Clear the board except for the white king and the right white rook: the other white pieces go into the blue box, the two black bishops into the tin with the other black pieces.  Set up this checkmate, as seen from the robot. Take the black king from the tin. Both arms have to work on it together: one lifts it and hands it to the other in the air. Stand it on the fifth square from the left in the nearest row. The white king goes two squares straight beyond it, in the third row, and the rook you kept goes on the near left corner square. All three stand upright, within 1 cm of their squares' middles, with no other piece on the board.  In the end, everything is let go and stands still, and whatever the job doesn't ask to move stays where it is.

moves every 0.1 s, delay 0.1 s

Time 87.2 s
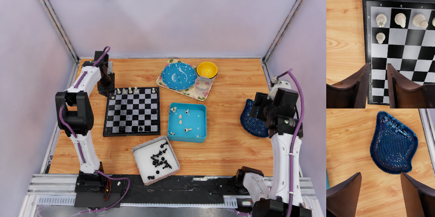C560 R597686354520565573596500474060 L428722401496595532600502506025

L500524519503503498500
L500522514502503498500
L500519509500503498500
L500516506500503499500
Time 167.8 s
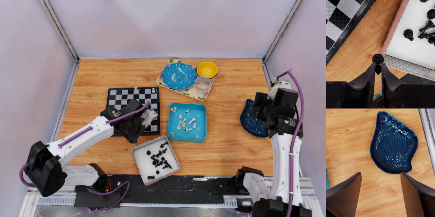C560 R597686354520565573596500474060 L468715335523595521565501424008

L518528475499507500492
L514532487
L511529498501497498492
L509525502502497498492
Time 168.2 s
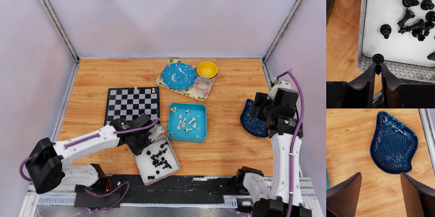C560 R597686354520565573596500474060 L471726325523596515556499417008

L510516504503497497492
L510511504503498497492
L508505503502498498492
L507502503
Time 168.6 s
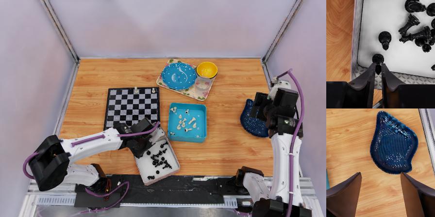C560 R597686354520565573596500474060 L472731326525595516557499418008

L505500502
L503499500
L502499500
L502500499
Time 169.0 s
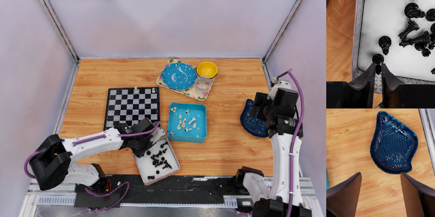C560 R597686354520565573596500474060 L473731327526595517557499418008

L502500499
hold
L501499501
L501498502
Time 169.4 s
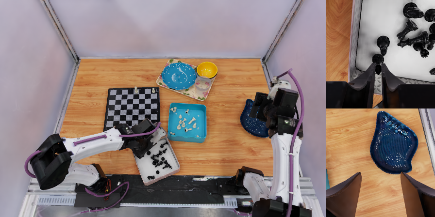C560 R597686354520565573596500474060 L473731326525595517558499418008

L501498502
L501498501
L501498501
L501498501
L501498501
L501498501
L501498501
L501498501
L501498501
L501498501
hold
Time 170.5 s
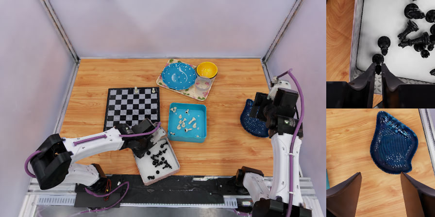C560 R597686354520565573596500474060 L474731326525595518558500419008

hold
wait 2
L499499499500500500518
L500499499500500500518
L499490499500500500516
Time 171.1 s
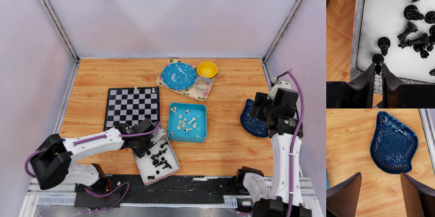C560 R597686354520565573596500474060 L474731326525595518558500419016

L499482499
L498465501501499500500
L497452503502497499500
L497453525502492499508
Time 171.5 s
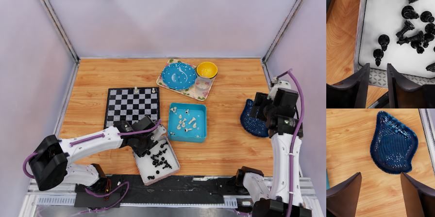C560 R597686354520565573596500474060 L475725327526595518558500419025

L496460547503486499508
L495480568502481500506
L496496577502480500500
L500505580503481500500
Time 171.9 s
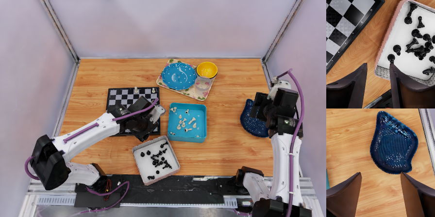C560 R597686354520565573596500474060 L475711345525593527572500431033

L505505584506481497500
L509500590509480495500
L510498594510479494500
L510499594510478494500
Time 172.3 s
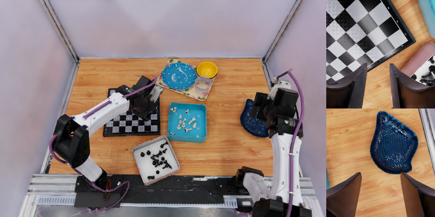C560 R597686354520565573596500474060 L477713370520592534584502446033

L509501593509479494500
L507505584508482495500
L505508576506485496500
L504514564505489497500
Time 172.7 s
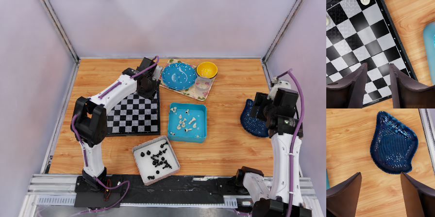C560 R597686354520565573596500474060 L480713394518589543591501459033

L504519555503493498500
L504530541501495499500
L504537534501497499500
L503535524
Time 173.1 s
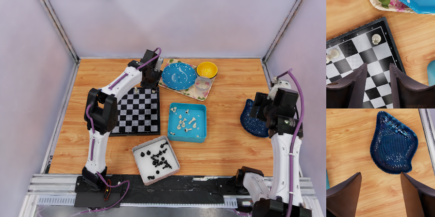C560 R597686354520565573596500474060 L483720409517587546594501465033

L502528521502498499500
L502517520503498498500
L502508521505498497500
L501504518505498498500
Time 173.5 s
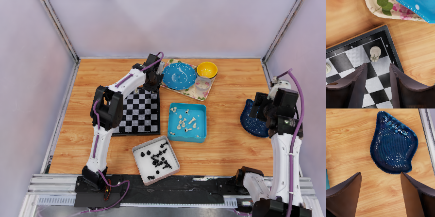C560 R597686354520565573596500474060 L484729412515589544594501465033

L499503514504498498500
L498503511503498498500
L498503510502498499500
L498503509502498499500
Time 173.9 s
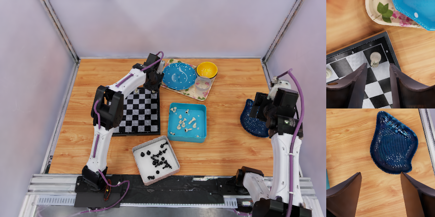C560 R597686354520565573596500474060 L484729414516588545594501465033

L498503509
L497504507
L497503505
L499501503
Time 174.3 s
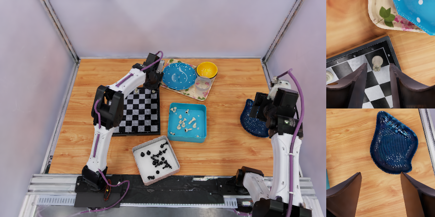C560 R597686354520565573596500474060 L484730415516587546594501466033

hold
hold
hold
hold
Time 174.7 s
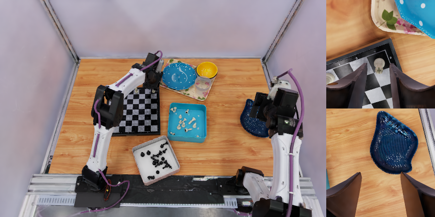C560 R597686354520565573596500474060 L484730416516587547594500467033

L500501499500500500466
L500501499500500500466
L500501499500500500479
L500501498499501500491
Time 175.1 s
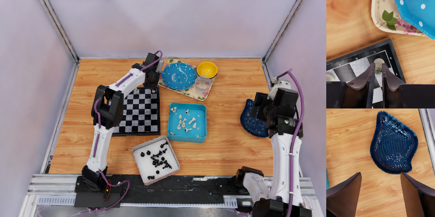C560 R597686354520565573596500474060 L484730417516586548594500467009

L500501498499501500491
L500501498499501500491
R492502497499498500472 L499492496
R485504494499497500472 L499482494
R467509487497493499479 L485474479499498500491
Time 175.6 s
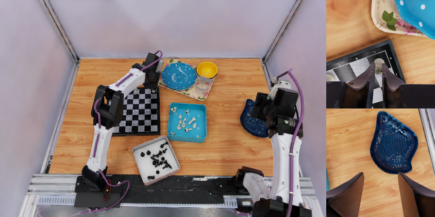C560 R596686355519565573597500475043 L484730416516587547594500467009

R454515479495490499500 L473465465500496500491
R441522471492486498500 L454465447500493500491
R438527467489485497500 L442464441503491499491
R437529465488484496500 L436469443506488498491
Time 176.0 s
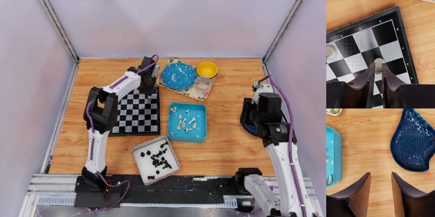C560 R579688350505565575600499494032 L476727404513590543595501469009

R438530465487484495500 L436476446507487498491
R442531466487484494500 L439484447506487498491
R444531468487484493500 L441488446505488499491
R444530470488484493500 L441490445505489499491
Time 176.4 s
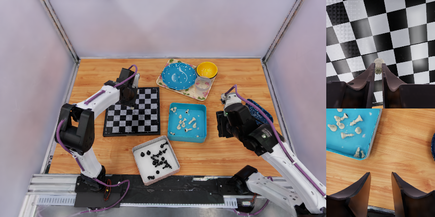C560 R551695339484574565596498527032 L453722381507589546599501483009

R442527471490483493500 L441491443504490499491
R439524472491482495500 L448496449504493499491
R434519475493481497500 L455502454503497500491
R428514478494482500500 L472512465
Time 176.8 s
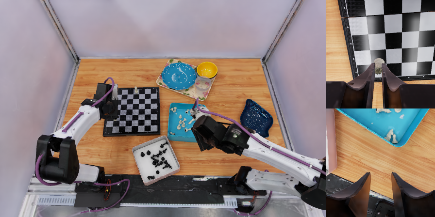C560 R535705329479584551588494547032 L436720367501586550600501497009

R421510477494481503500 L484520475499504500491
R424514477494483504500 L496520487499506499491
R430519477495486504500 L500517495500505499491
R446523482497492504500 L502511500502505499491
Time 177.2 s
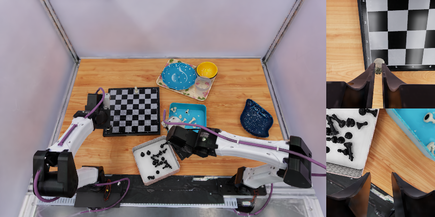C560 R513712322472587540576495565032 L429725359499587549600502498009

R458524487498496504500 L503510502502504499491
R472518493499499504500 L502509500501504499491
R482513497500501504500 L502507499500503499491
R490507498500501503500 L502505499500503499491
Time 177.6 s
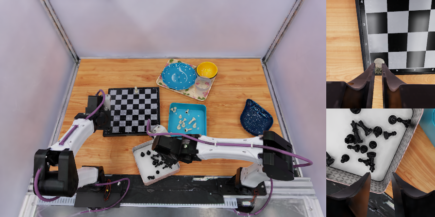C560 R502719318469588536572497569032 L429728359500586550600502497009

R496505498 L502504498500503499491
R500506498 L502504497499503499491
R503506497 L502505497499503499491
R504507497 L501504497499503499491
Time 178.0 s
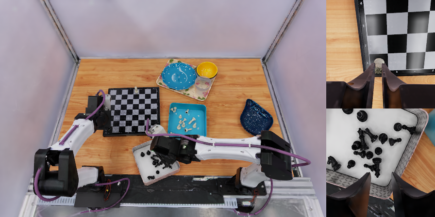C560 R499719318466586537573500569032 L430728360501586551600501497009

R505507497 L501503498
R504506497
R503505498
R502502499
